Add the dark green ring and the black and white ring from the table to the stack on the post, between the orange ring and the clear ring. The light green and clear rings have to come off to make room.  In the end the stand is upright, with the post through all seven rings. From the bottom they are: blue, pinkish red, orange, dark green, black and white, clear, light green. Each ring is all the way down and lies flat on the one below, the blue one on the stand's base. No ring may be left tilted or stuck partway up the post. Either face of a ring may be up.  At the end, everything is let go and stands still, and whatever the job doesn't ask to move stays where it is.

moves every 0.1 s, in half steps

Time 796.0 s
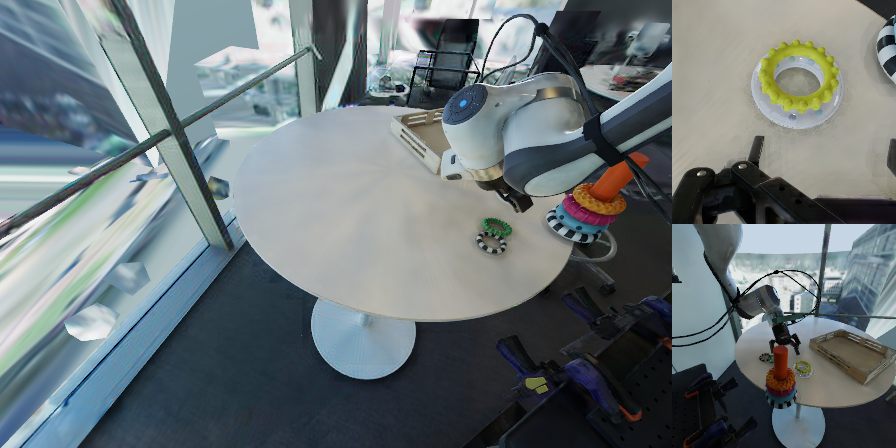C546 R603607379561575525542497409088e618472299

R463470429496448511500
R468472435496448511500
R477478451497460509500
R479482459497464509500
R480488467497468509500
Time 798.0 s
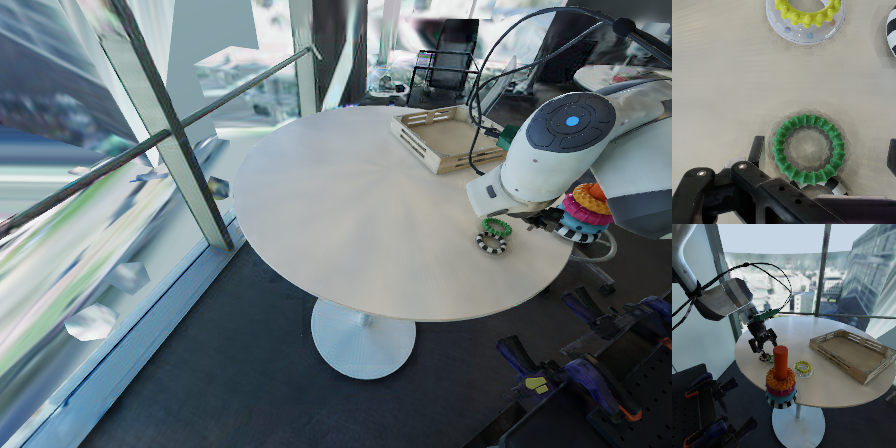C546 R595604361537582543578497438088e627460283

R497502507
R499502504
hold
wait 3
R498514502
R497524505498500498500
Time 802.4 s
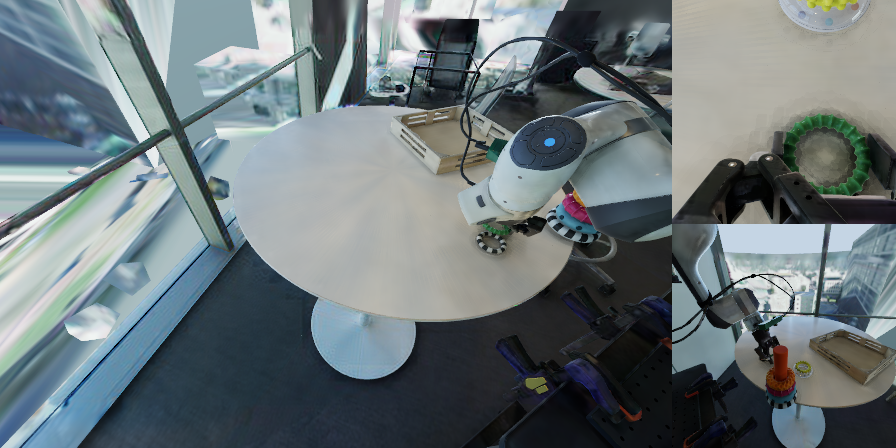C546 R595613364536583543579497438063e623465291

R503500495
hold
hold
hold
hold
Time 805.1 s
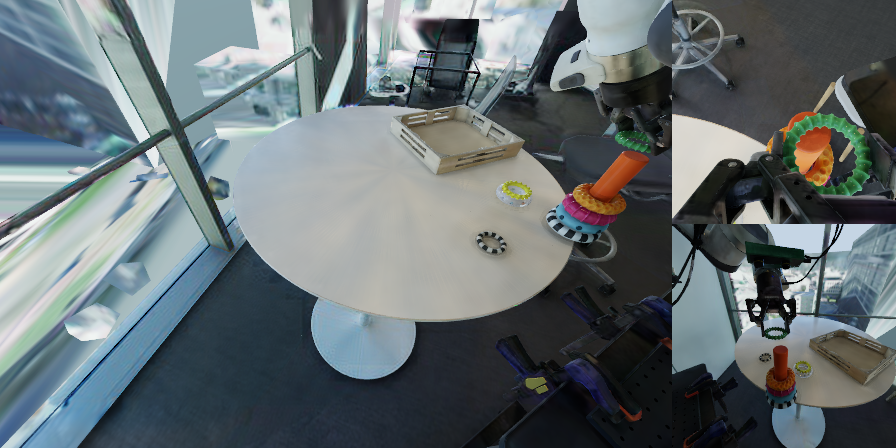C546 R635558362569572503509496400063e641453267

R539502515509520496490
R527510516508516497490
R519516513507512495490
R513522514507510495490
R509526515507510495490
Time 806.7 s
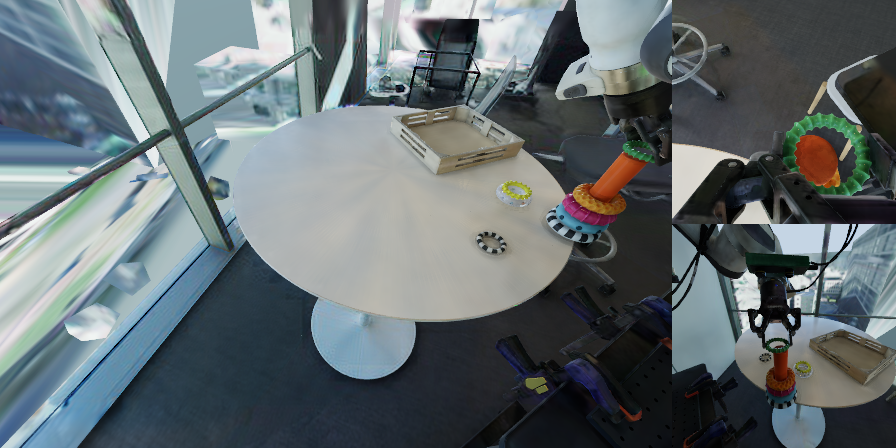C546 R641563362570572498498499400063e640454270

R499500516
R498496513
R497494507
R498494502
hold
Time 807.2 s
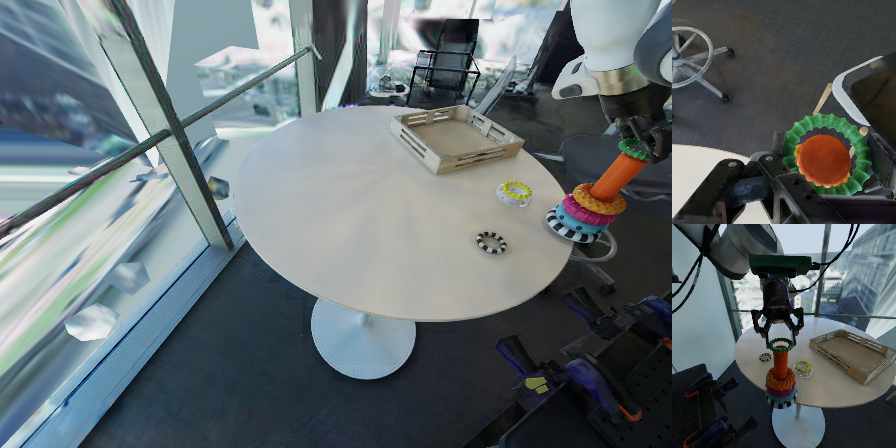C546 R641563364570571499499500400063e640454272

hold
R501498496
R501498496
R501498496
R501498496
R501498496
R503498495
R503498495
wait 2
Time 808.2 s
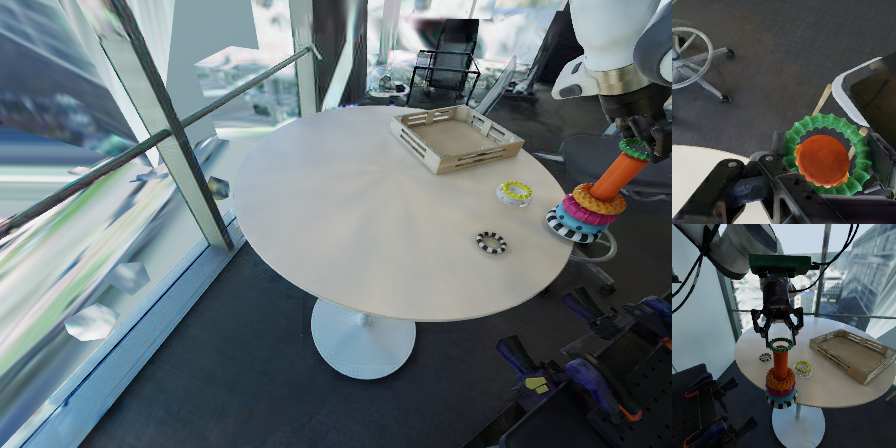C546 R641563364571571499499500400063e639454272

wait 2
R500510498
R502520500
R502530500
R500540502
R499550504
R497558507
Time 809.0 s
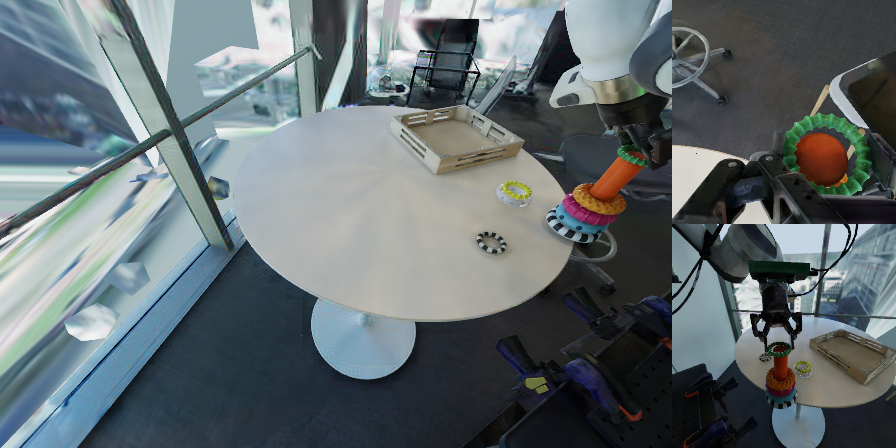C546 R641566363571570499499499400063e639455273

R495574509
R495584507
R497574507
R497568507
R497558507
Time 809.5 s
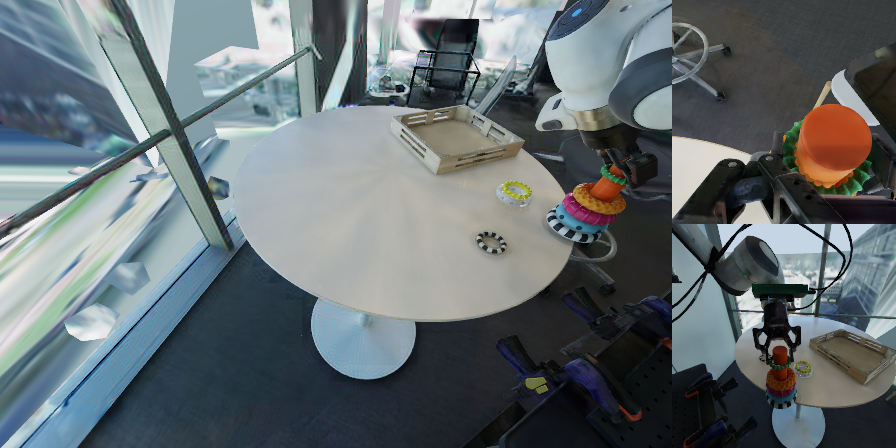C546 R641577363571570499499499400063e636456279

R497552507
R497548507
R497542507
R497538505
R499536504
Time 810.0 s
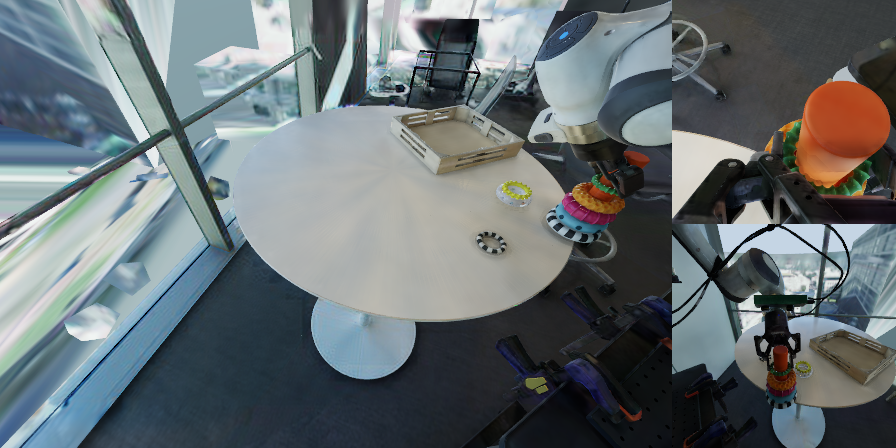C546 R641583363572570499499499400063e635458282

R498534502
R498534502
R498530502
R498526502
R498520502
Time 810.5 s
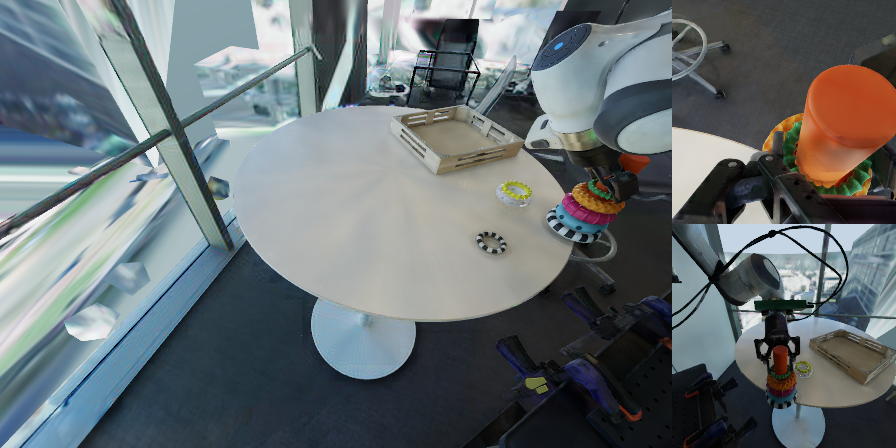C546 R641585363572570499499499400063e634459284

R498518502
R499516504
R498514502502502502526
R500510502500502502526
R500506502500500500526
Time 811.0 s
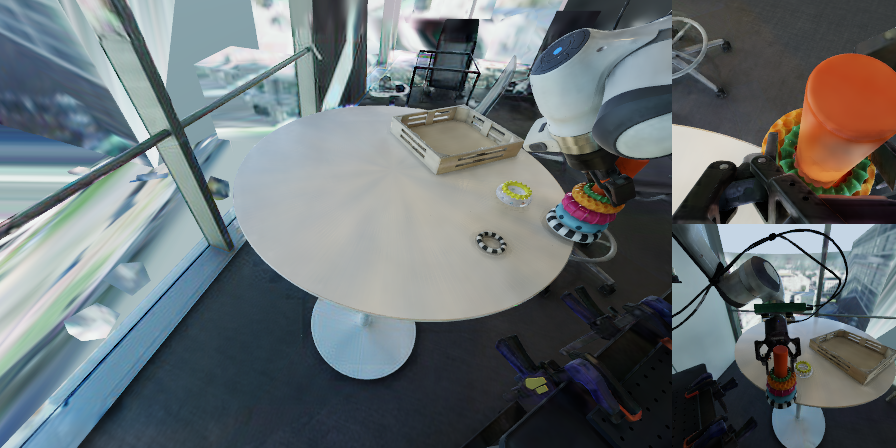C546 R641587363571571499499500400075e634459285

R500502502500500500519
R500498502500500500510
hold
hold
hold
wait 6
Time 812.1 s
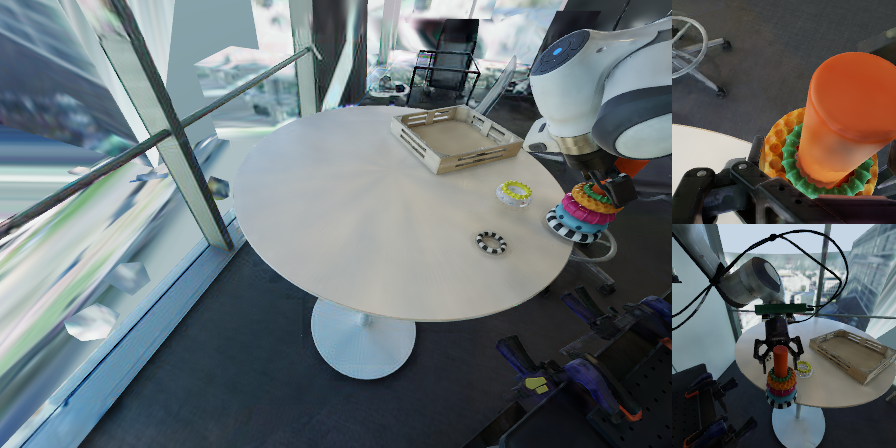C546 R641588363571571499499500400088e634459285

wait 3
R481492497
R464484494
R435482491
R416484486
R413490481
R409506478498506500500
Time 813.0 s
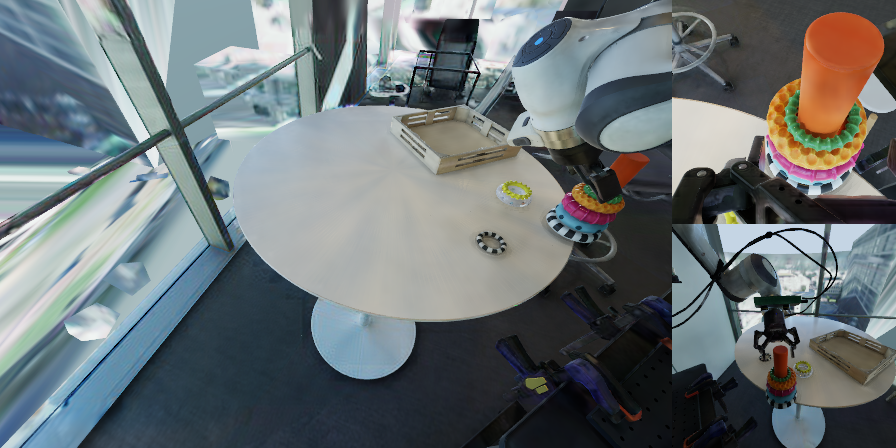C546 R629584363570571502502502400088e631459284

R408522474496506499500
R408532474496508499500
R406540472496508499500
R404542472496508499500
R406542472495508497500
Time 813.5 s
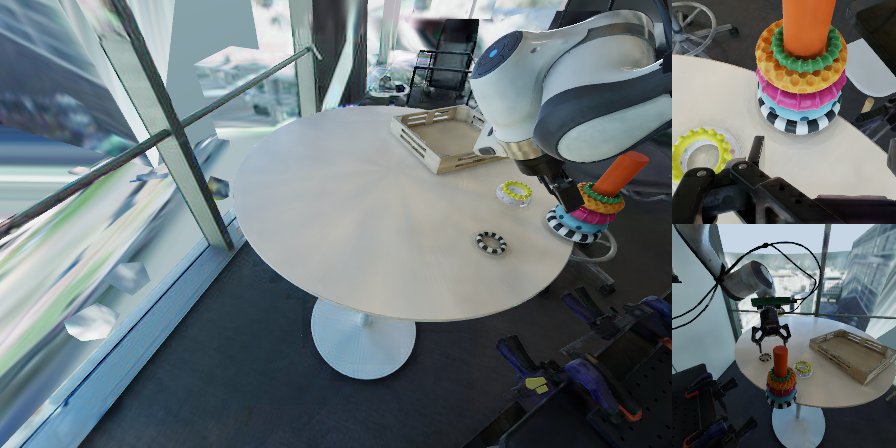C546 R613588360570571502502502400088e625463288

R406544472495508497500
R406546472495508497500
R408546472496508499500
R416546472496508499500
R426544474495506497500
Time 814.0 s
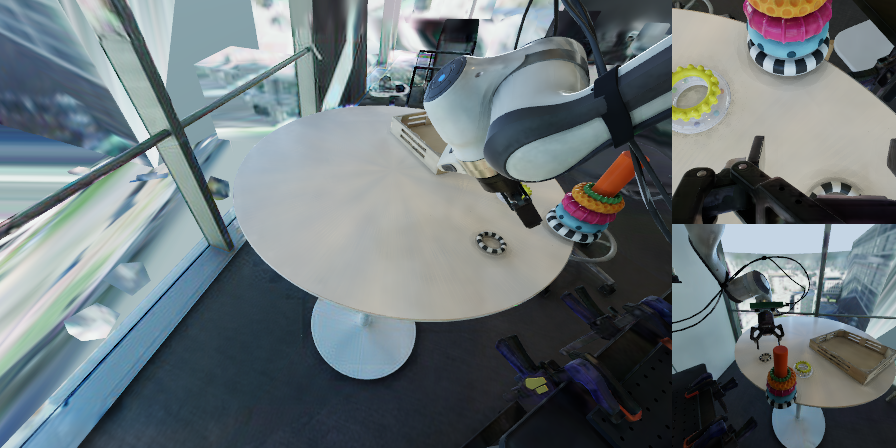C546 R597595356570572502502501400088e617468293

R439540476495506497500
R447534479497508496500
R458530479497508496500
R471520483497508496500
R479520483495508497500
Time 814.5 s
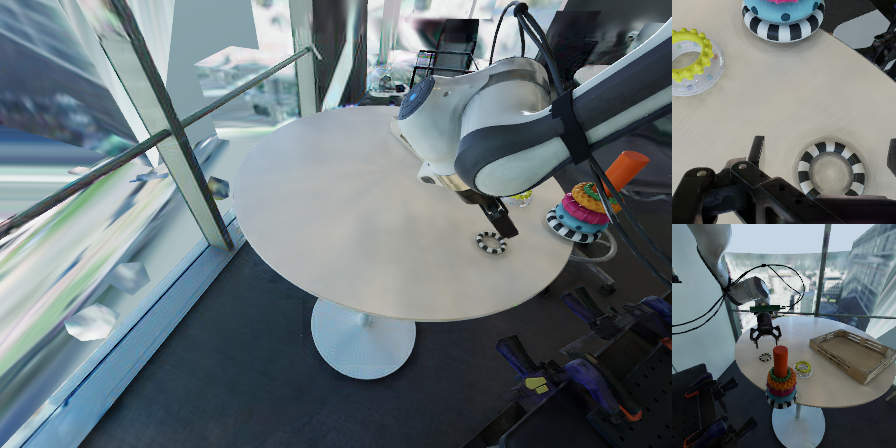C546 R589600354570571502502502400088e612473296

R483520483496508499500
R485522482496506499500
R485524482498506498500
R485526482498506498500
R483528483498506498500
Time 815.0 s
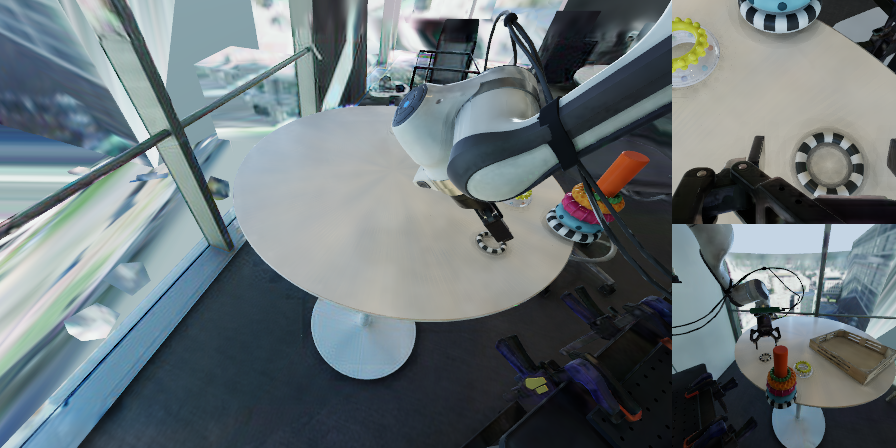C546 R588602354570571501501501400088e611474297

R485522484498506498500
R487518486498506498500
R490514488498506498500
R492510487
R492508487
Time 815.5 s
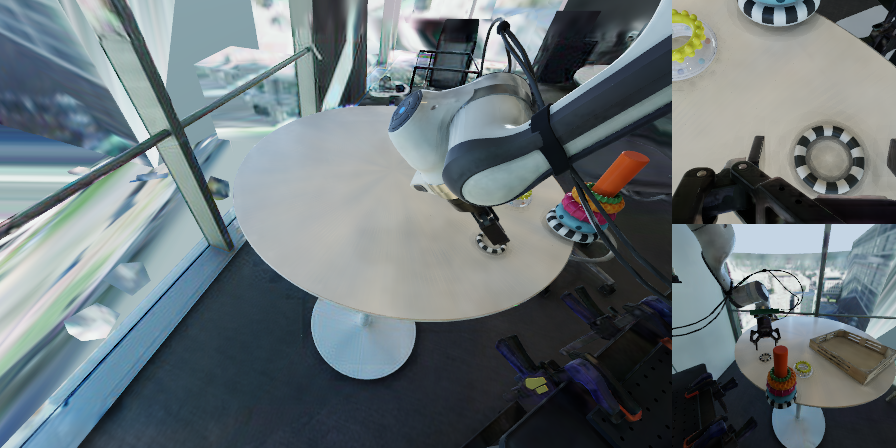C546 R587604353571571501501501400088e610476298

R494508487
R496506489
R499504492
hold
hold
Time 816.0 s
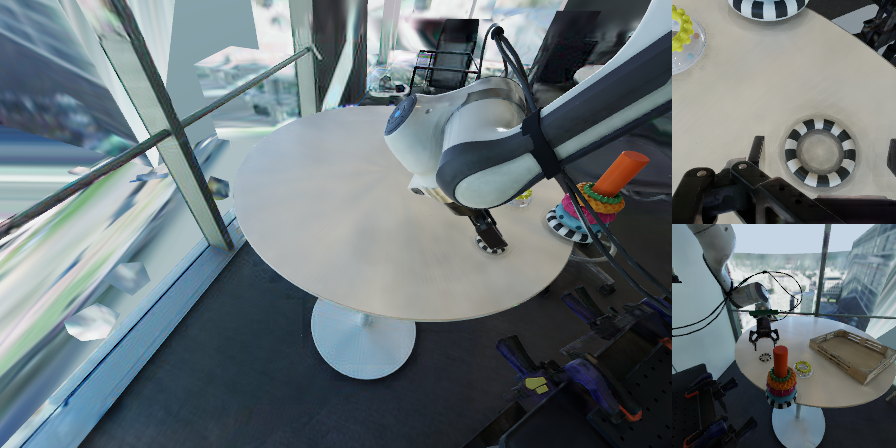C546 R586605351571570499498500400088e608476298

R503498504
hold
hold
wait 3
R503512495
R507522495
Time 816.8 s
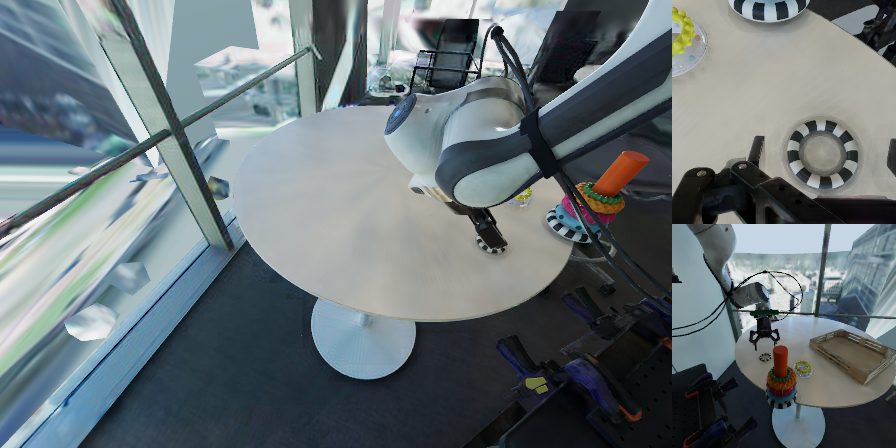C546 R586605352571570499498500400088e608477298

R511530494
R509530494
R509530496
R508528499
R510526500
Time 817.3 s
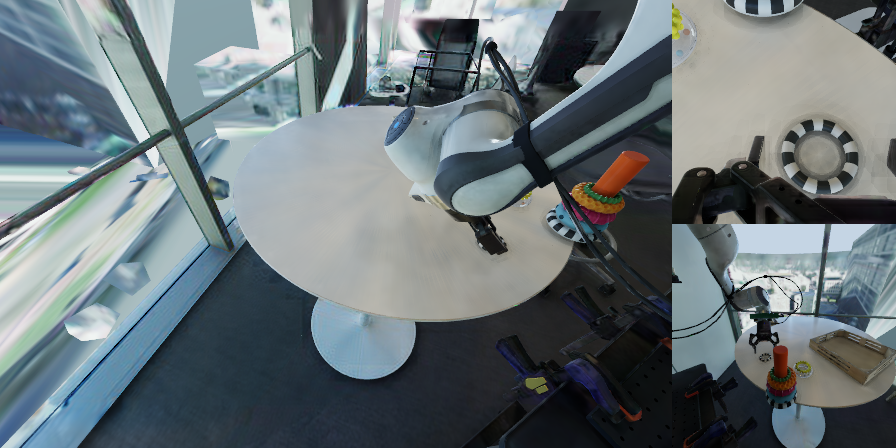C546 R588609351572569497497498400088e607479299

R510526500
R513526502503498504500
R511522502503498504500
R509518503505496503500
R505514503505496503500
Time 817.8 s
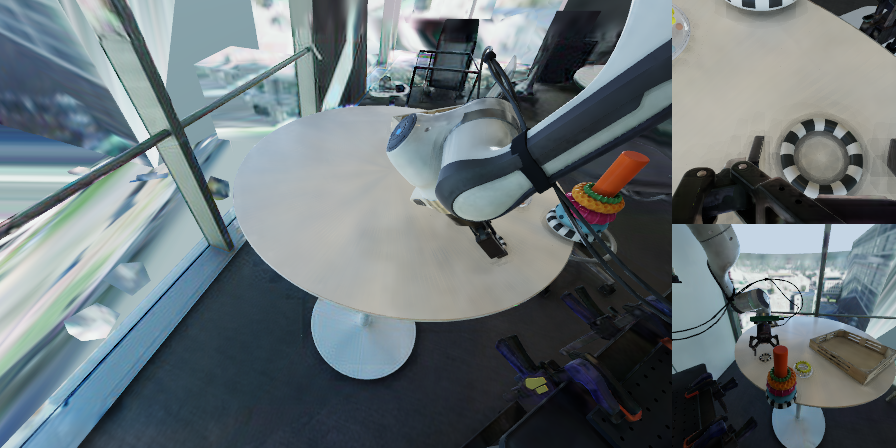C546 R589611350572569496497498400088e607479300

R505510503505496503500
R505508503505496503500
R505508503505496503500
R505506503
R505500505
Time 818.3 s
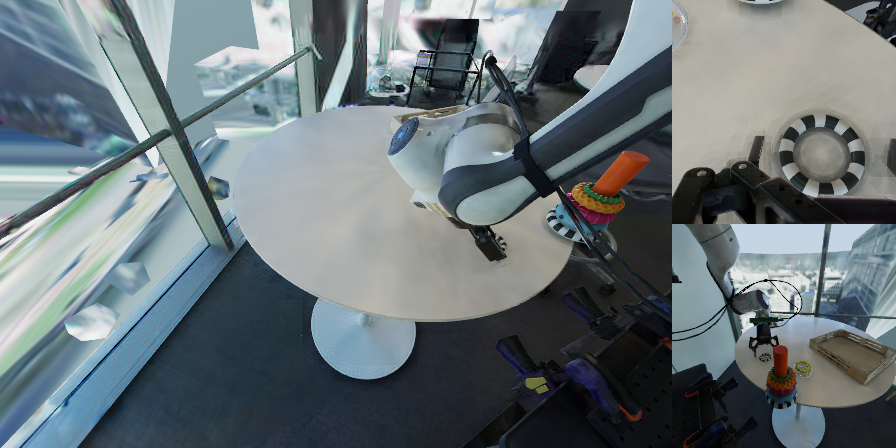C546 R589613350571570498498499400088e607479300

R505496503
R503494504
R502492502
R502492502
R502494500
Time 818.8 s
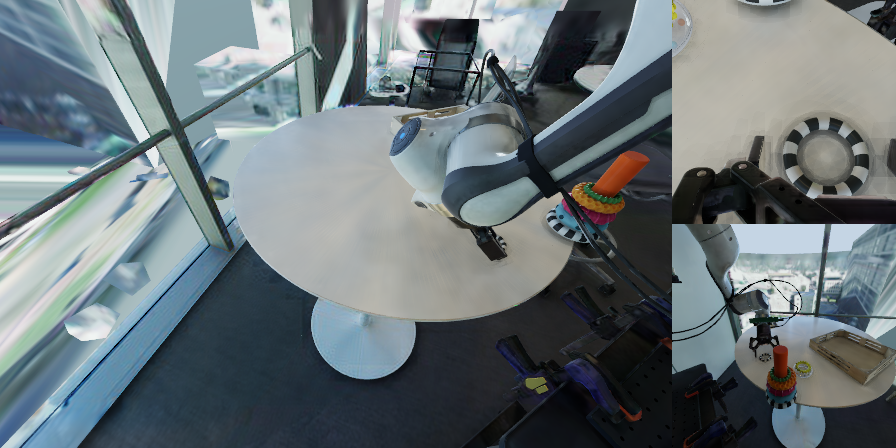C546 R589613351571570499499500400088e607479300

hold
hold
hold
hold
hold
hold
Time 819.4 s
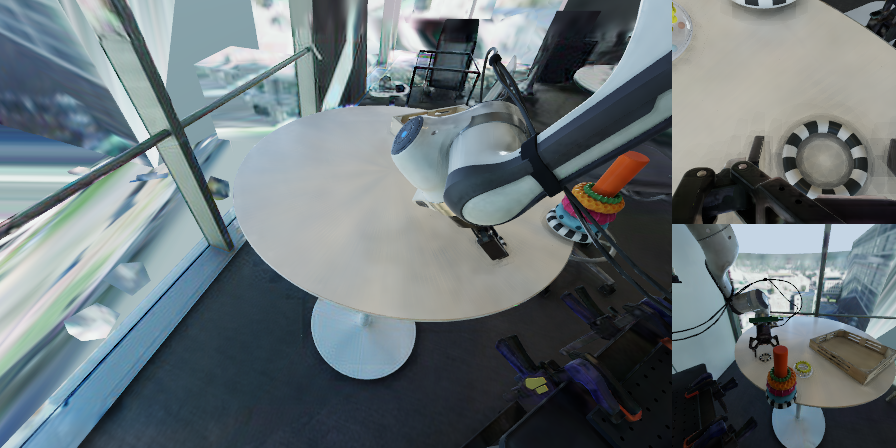C546 R590612351571570499499500400088e608478300

R498502500498500500460
R498502500498500500460
R498502500498500500460
R498502500498500500460
R498502500498500500460
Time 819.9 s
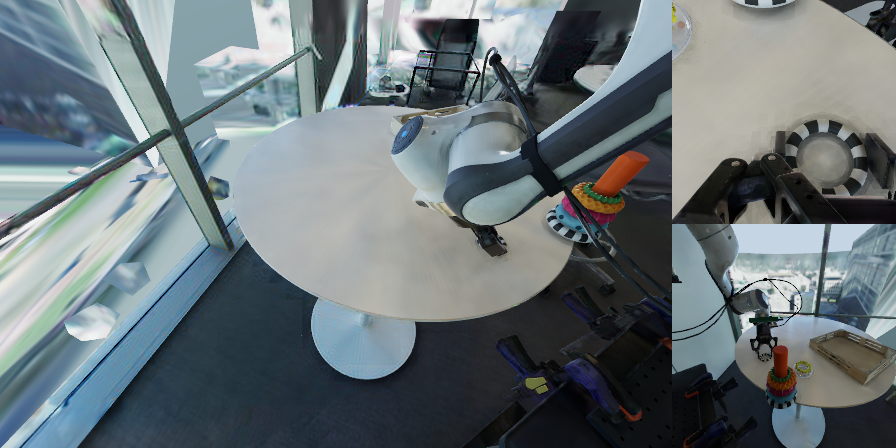C546 R589612351571571499499500400060e608478300

R498502500500500500460
R498502500500500500460
R498502500500500500460
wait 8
R500480500
R500460502
R519422505
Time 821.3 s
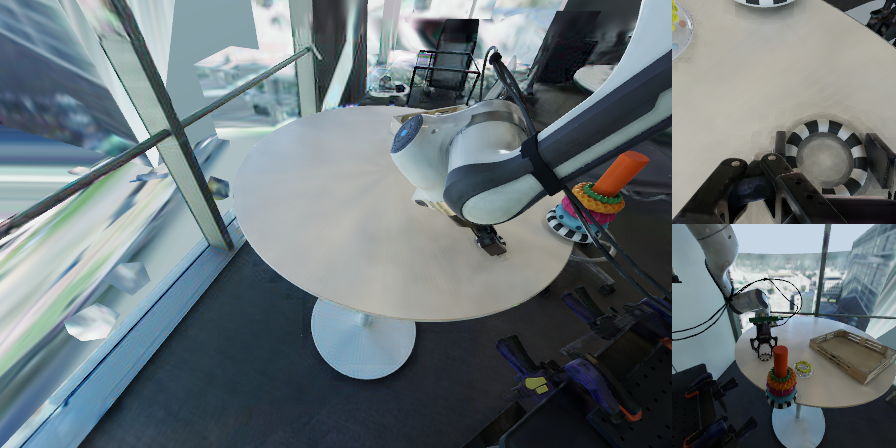C546 R589611351571571500499500400060e609477299

R538386507
R561358510
R580346504
R593346500
R599352495
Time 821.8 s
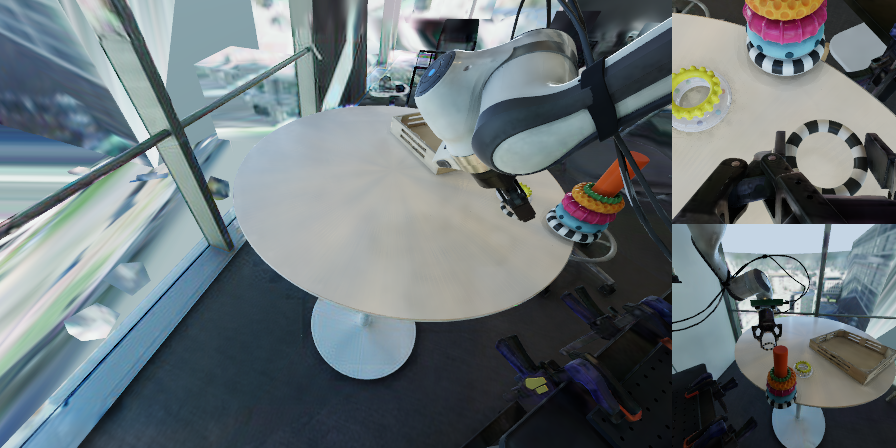C546 R597590357571571500499501400060e618467291

R604358494
R606364493
R613372496
R617378497
R614398500
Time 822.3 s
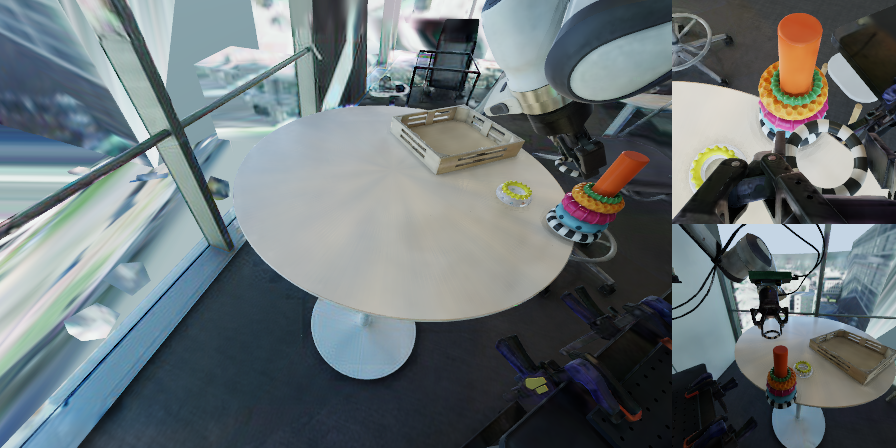C546 R615567360570571499498500400060e630458279

R610418501
R604432500
R599458499
R591476498
R579490498
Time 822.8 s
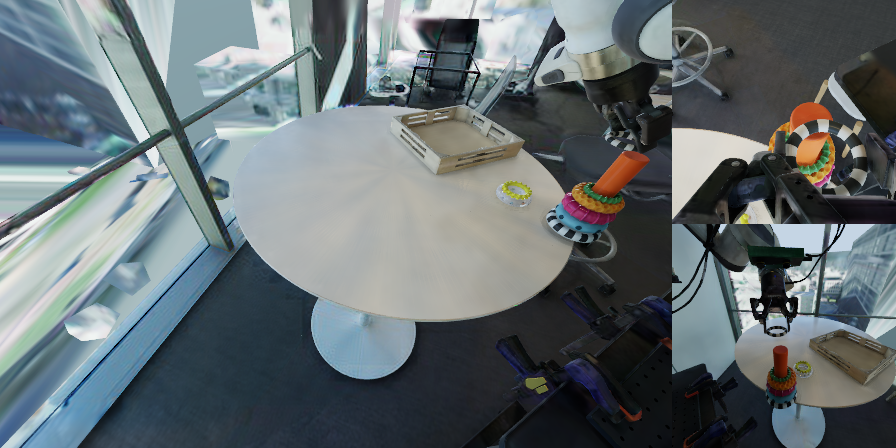C546 R631557363571570498498500400060e637455272

R565498501
R553498501
R536498498
R526502495
R519506495
